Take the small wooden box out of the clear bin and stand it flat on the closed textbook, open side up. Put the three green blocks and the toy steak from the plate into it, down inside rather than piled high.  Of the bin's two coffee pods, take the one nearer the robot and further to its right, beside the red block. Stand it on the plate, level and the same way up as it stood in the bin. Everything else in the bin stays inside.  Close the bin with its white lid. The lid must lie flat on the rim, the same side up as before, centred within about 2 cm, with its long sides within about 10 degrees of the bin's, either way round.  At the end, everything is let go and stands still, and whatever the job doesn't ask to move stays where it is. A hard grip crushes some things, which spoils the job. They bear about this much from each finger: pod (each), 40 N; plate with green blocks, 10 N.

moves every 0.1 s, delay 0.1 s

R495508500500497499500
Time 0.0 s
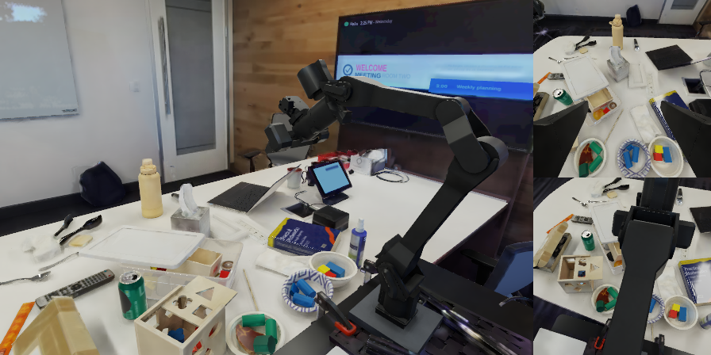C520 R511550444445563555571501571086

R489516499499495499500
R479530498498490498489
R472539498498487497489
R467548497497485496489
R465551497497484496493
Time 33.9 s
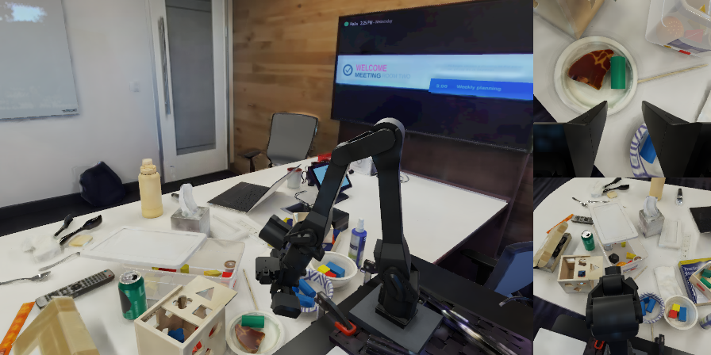C520 R509642410467593516495481598041

R500501497
hold
hold
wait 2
R497507501498500501500
R495513503
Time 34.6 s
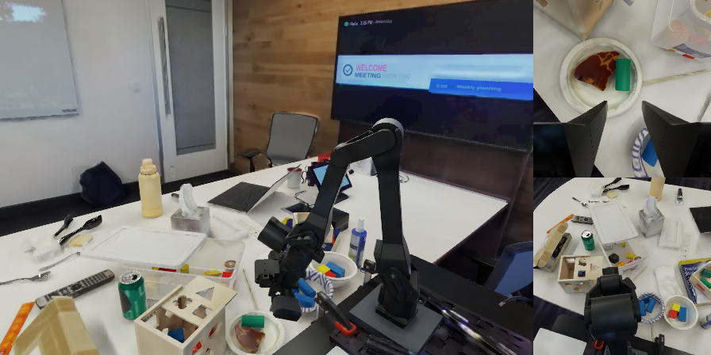C520 R509642409466593516493481598041

R490523505496500502495
R488529507494500503495
R488527507495500503500
R490523505497500502500
R495512502
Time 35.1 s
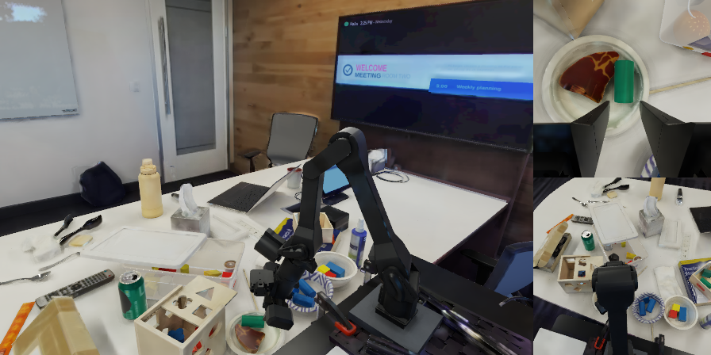C520 R505654411463592509494488599035

R498503501
hold
hold
R499502501
R498504501
R498504501
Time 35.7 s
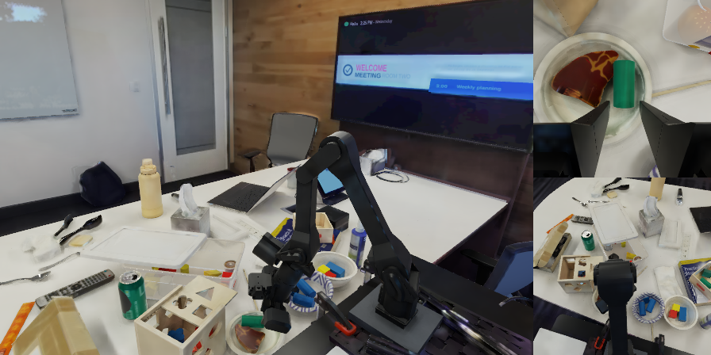C520 R504656412463592509494488599035

R497503501
R498503500
R498503501
R498504501
R498504501
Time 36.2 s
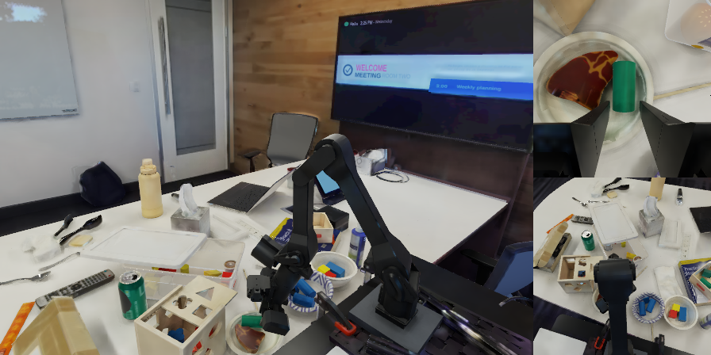C520 R503658412463592509494488599035

R498504501
R498503501
R497502501
R498503501
R498503500
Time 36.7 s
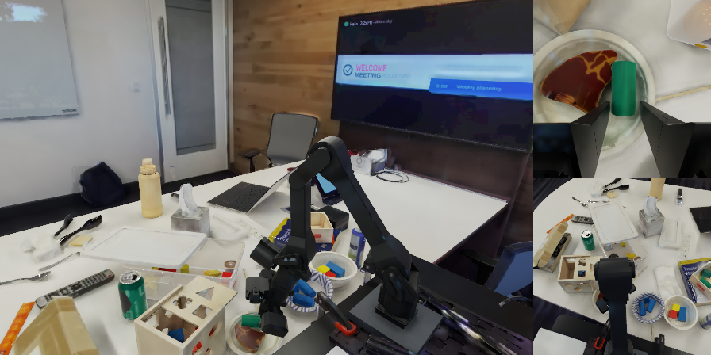C520 R502660412463592509493488599035

R499502501500499500486
R499500500500499500486
R499499500500500500493
R500500500500500500494
R500500501500500500494
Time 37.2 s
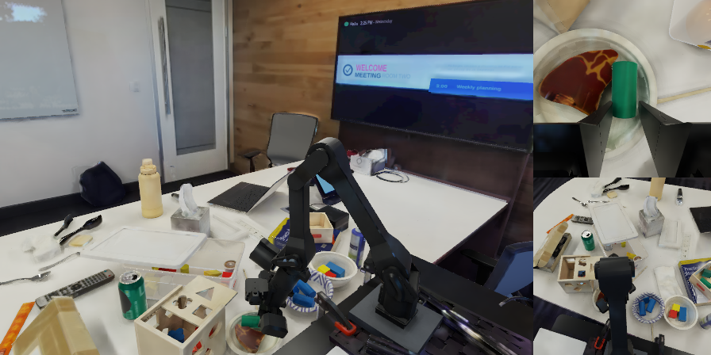C520 R502661412463592508492488599028

R499500500500500500494
R499500500500500500504
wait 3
R504490499
R508480498
R512468497
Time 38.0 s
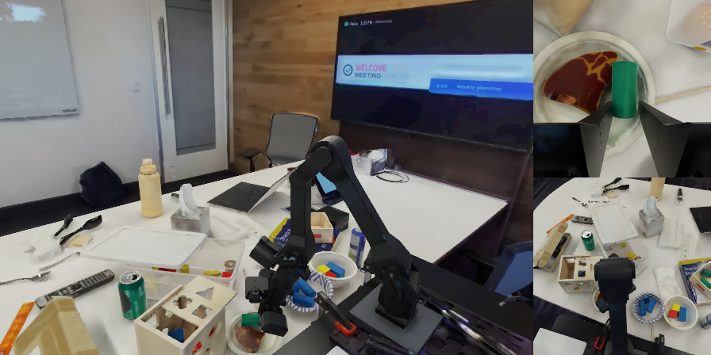C520 R502658412463592508493488599028

R513461497
R518460514498515501500
R522463531496529501500
R523475546494542502500
R522486552493547503500
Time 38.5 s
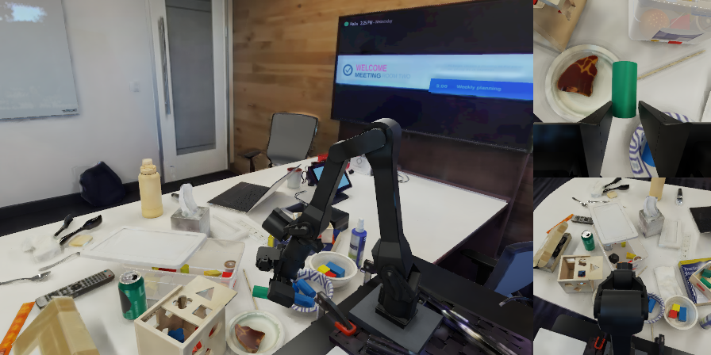C520 R510641420465593514519492598028

R522490557493550505500
R523490558494550505500
R524490559495549506500
R524491559496549507500
R525490561496550508500
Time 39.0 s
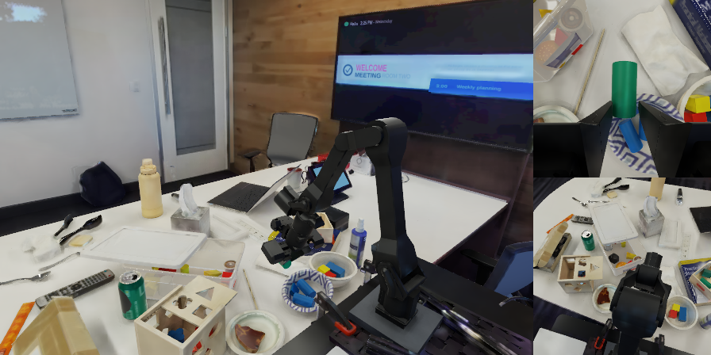C520 R521636448479593531587504549028

R525489562497550508500
R526488565499550509500
R527488565500550510500
R527487567502550511500
R528487568503550511500
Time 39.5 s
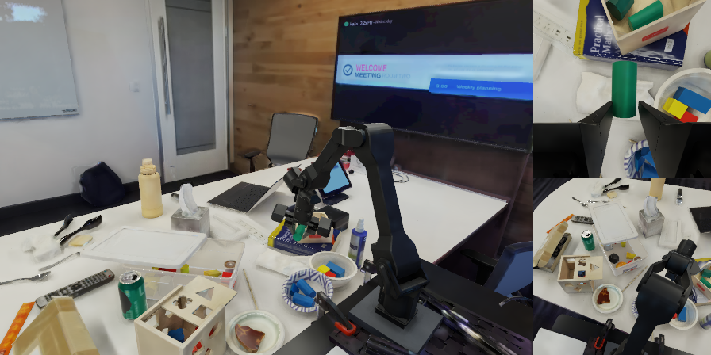C520 R533631479497592539592518464028

R528487570504550512500
R529487570505550512500
R527488566507547511500
R526489562508543511500
R517508543505529507500
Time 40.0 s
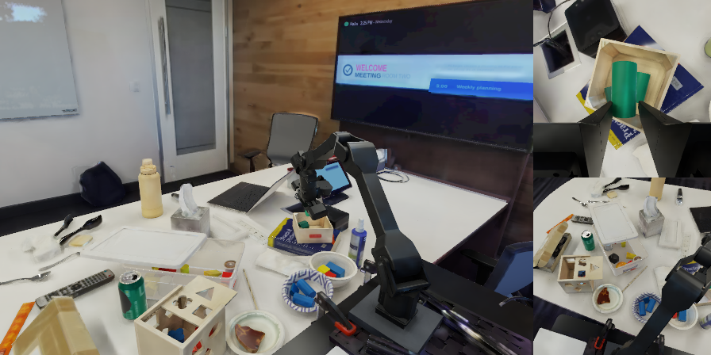C520 R546627514517590541529535411028

R511523526502518504500
R505535511498507501500
R501537504497502500500
R500528501
R500521501499500500500
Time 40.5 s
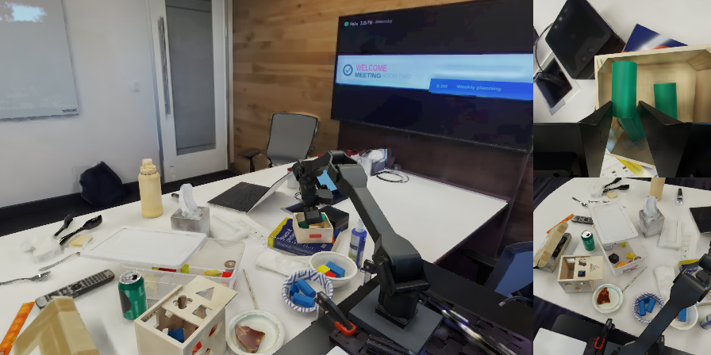C520 R550638523523590537507537407027

R500512501
R500508501499500500500
R500504500499500500514
R501501501500500500514
R501499500500500500509
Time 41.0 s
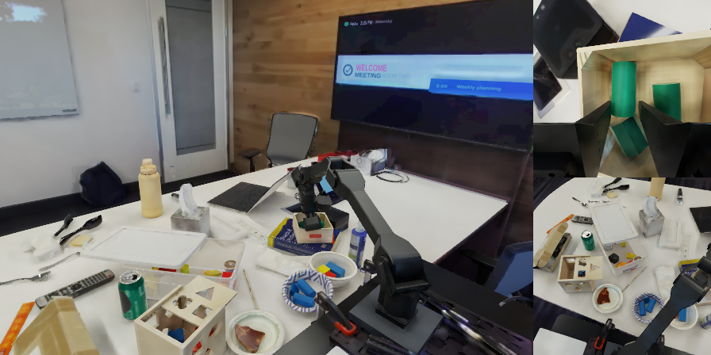C520 R550645523523591536507535407037

hold
hold
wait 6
R500490500501500500500
R500480500502500500500
R496467492502497499500
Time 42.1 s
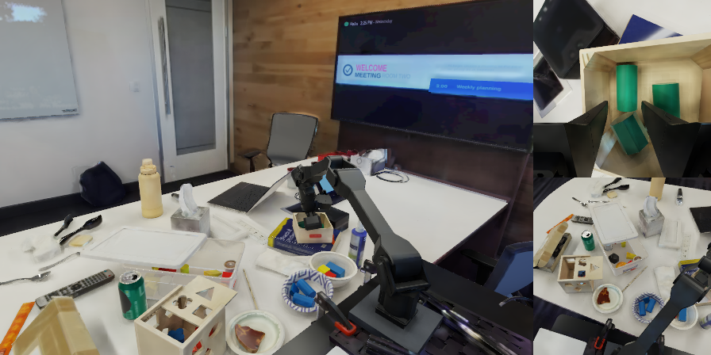C520 R550643523523590536507536407039

R494461483502494499500
R485477462500487497509
R480495446498482496509
R476506437497478495511
R476505437497477495506
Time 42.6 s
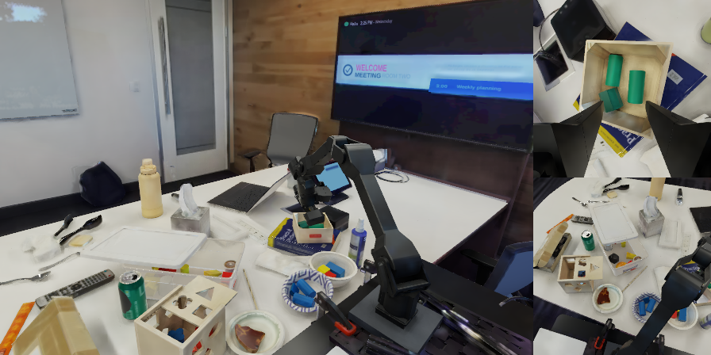C520 R544632507518590541527535410050

R477503439498477495511
R477504439497476495506
R476505438497475495510
R476505438498474496506
R477505439499473495510
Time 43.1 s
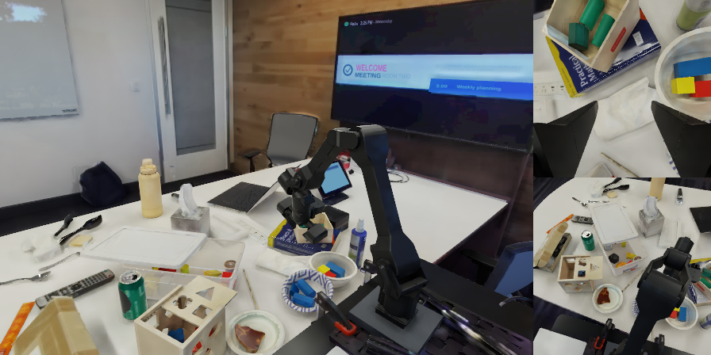C520 R533632476507590542564528428066

R477507438499472495505
R476508436499469495500
R475509435500467495500
R475510434500465495500
R475511433501464495500
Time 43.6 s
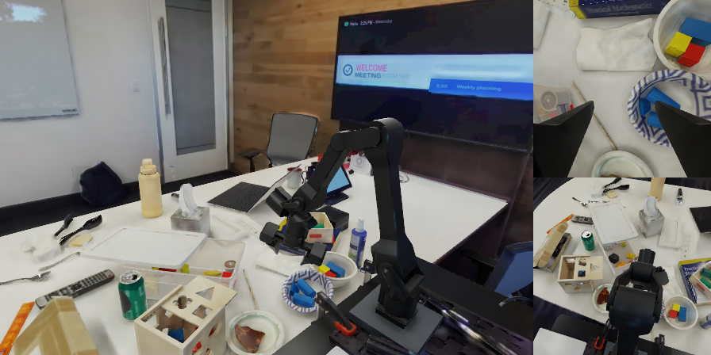C520 R521635444492591541593521471073

R475512433501462495500
R475512434502461495500
R476511436502461495500
R476510437502462496500
R481509449502469497500
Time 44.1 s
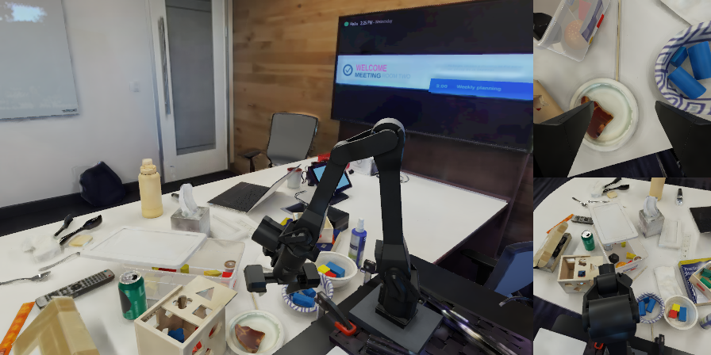C520 R510640412474592531592514537073

R486508459502476498500
R491505473501484498500
R494503481501489499500
R496502490501493499500
R498502493500495499500
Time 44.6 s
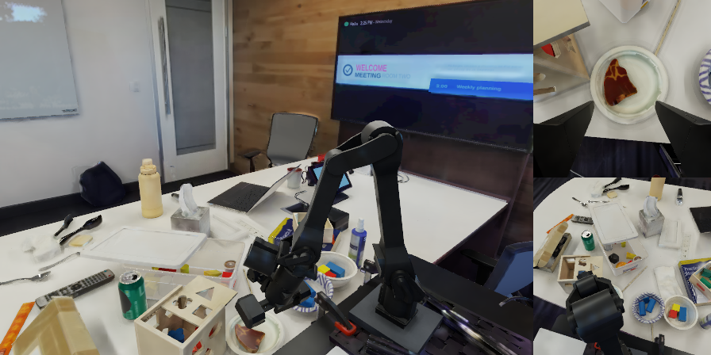C520 R504643396468592523575510565073

R499501497
hold
hold
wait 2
R498506502
R496513503
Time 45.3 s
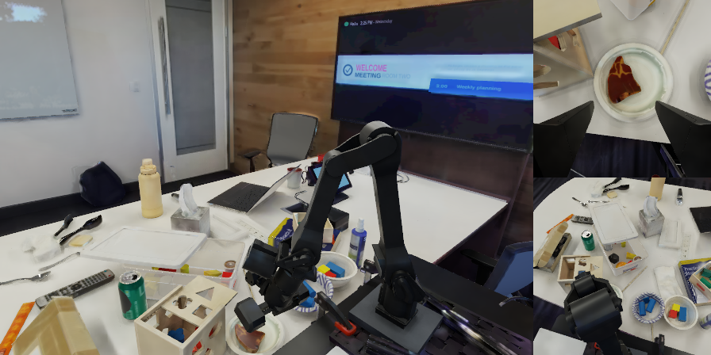C520 R504644395468592522573510568073

R494523506501499500500
R491528507
R492526507
R493522505500499500500
R497512503
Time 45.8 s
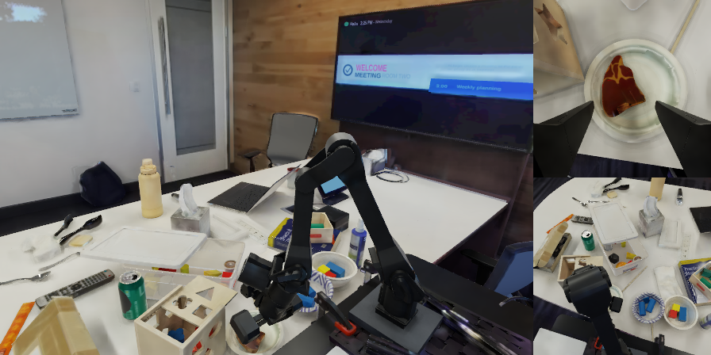C520 R501655398467592522572509568073

R499504501
hold
hold
R499502500
R498503501
R498504501
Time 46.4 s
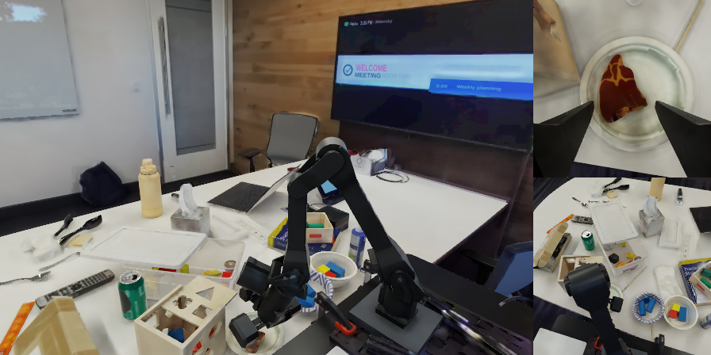C520 R500657398467592522572509569073

R498504501
R499503500
R499503500
R499504501
R498504501
